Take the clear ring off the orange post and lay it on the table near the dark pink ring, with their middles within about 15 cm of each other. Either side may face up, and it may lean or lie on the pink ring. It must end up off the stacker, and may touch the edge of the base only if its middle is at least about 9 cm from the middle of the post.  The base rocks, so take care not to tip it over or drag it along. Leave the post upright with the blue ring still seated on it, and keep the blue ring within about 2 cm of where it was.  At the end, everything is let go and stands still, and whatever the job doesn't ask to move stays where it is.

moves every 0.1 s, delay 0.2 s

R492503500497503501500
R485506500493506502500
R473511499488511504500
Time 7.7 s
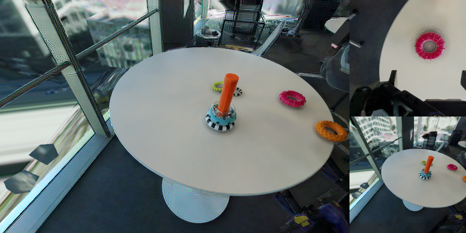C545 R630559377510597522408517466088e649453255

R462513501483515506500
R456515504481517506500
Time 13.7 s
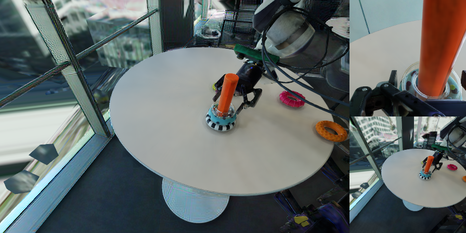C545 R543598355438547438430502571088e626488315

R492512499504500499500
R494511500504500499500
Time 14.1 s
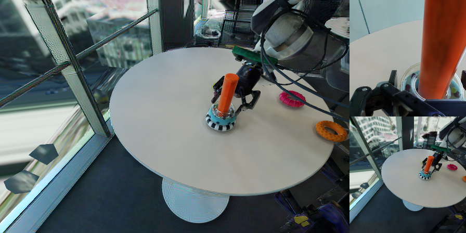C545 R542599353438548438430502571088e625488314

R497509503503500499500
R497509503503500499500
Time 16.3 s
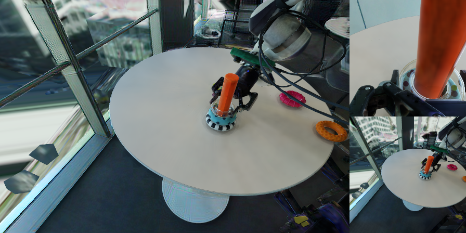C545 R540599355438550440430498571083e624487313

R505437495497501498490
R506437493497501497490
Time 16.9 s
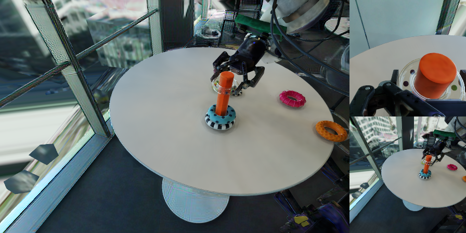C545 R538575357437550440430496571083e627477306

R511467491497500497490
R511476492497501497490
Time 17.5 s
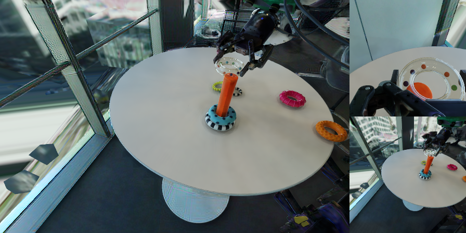C545 R538563356437550441430496571083e629473301

R510496493497500497490
R510496493497500497490
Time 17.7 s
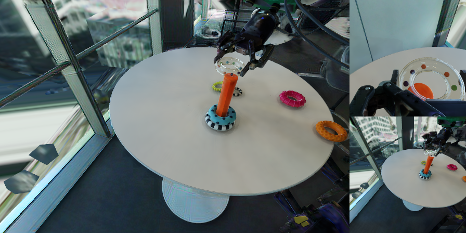C545 R539563356437550440430496571083e629473301

R509496494498500497490
R506497495
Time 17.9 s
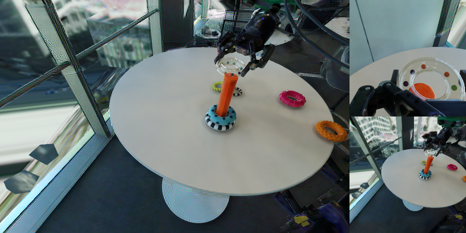C545 R539563355437549440430498571083e629473301

R503497496
R500499497
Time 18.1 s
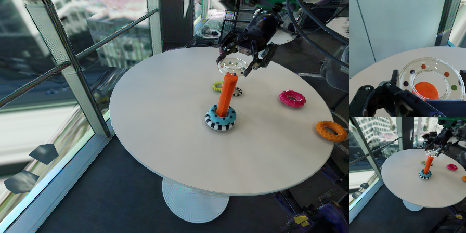C545 R541562355438550439430499571083e630472301

hold
hold
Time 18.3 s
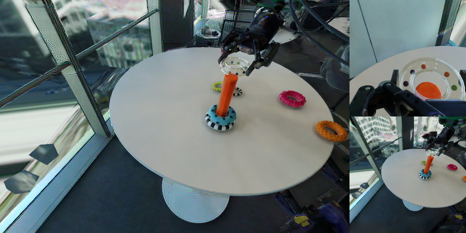C545 R541561354438550439430500571083e630471300

R499502502
R499501503
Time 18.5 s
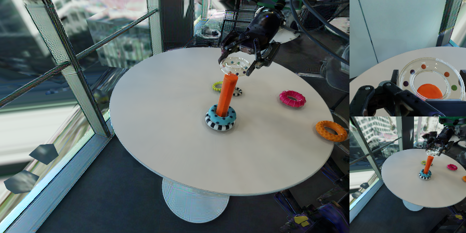C545 R541561354439550439429500571083e630471300

R499501503
R499501502
R499501502
R498501502
R498501502
R510501510500502500490
R522501519500504500490
R533502527500506500490
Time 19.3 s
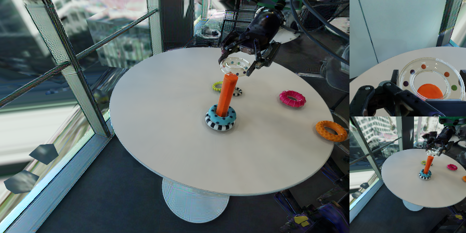C545 R542561354439550439430500571083e631471300

R540503531500507501490
R542504530500507501490
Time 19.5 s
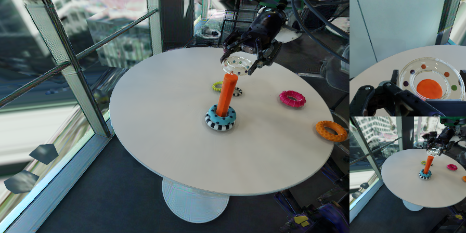C545 R545562357437550441432500573083e632471300

R531503520500504501490
R530504517500503502490
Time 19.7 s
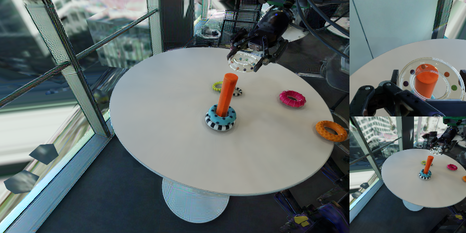C545 R552562363434551445436501577083e634471301

R531506518500503502490
R535508521500503502490
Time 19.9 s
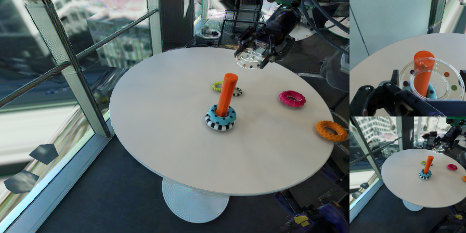C545 R556562366433551447438501579083e636471302

R529507517
R531508519500502502490
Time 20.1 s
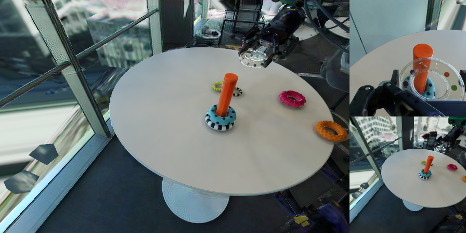C545 R561563370431551449441501581083e637471302

R532509521500503502490
R535510525500503502490
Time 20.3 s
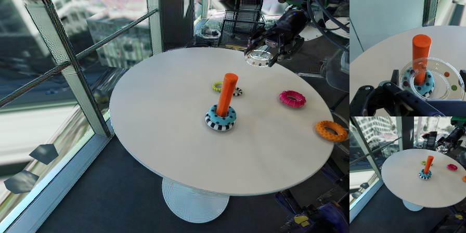C545 R566564372429551451444501583083e639472303

R528507521
R529509523500502503490
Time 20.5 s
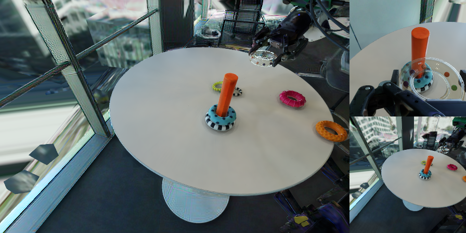C545 R571566376428551454446501584083e640472304

R530511524500502502490
R534513527500503502490
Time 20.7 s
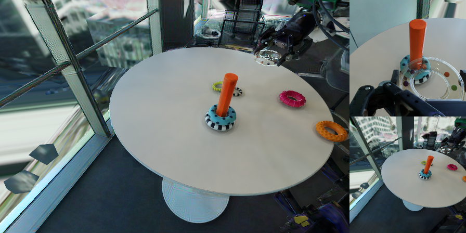C545 R575567379426551455449501586083e642473305

R527511522
R528513522501502503490
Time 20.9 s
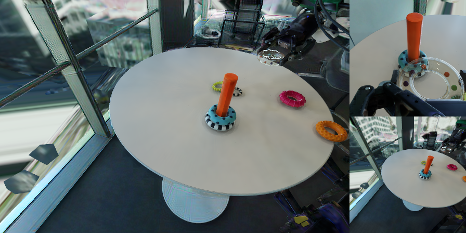C545 R580568382425551458452501587083e643475307

R529515524501502502490
R532517526501503502490
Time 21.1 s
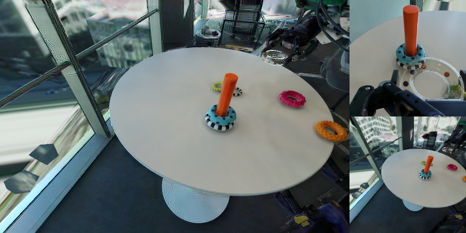C545 R585570385424551460454501589083e645476308

R526513522501502502490
R527516523501502503490
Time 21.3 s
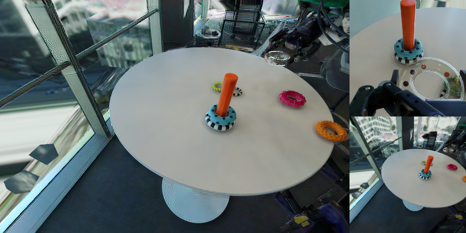C545 R589572388423552462456501590083e646477310

R528517524500502503490
R531520527500503503490
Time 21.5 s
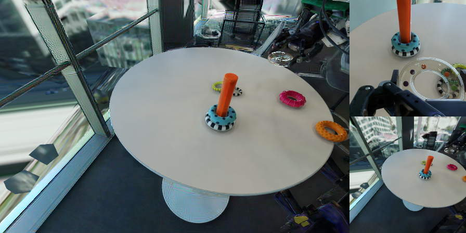C545 R594574391422552464459501591083e648479312

R524517522501502503490
R524519523501502503490
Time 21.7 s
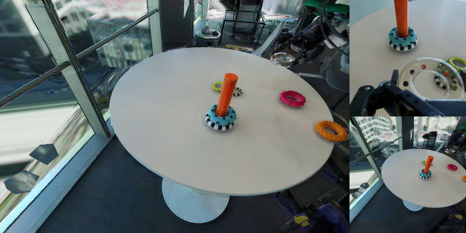C545 R597576394422552466461501592083e649481313

R524521523501503503490
R527524526501504503490
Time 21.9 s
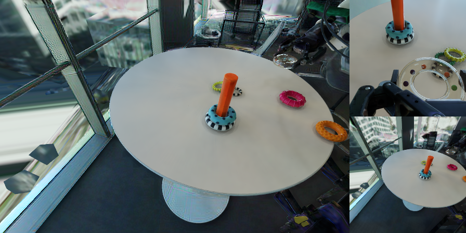C545 R603580397421552468464502593083e651484316

R521519522501503504490
R522523523501504504490
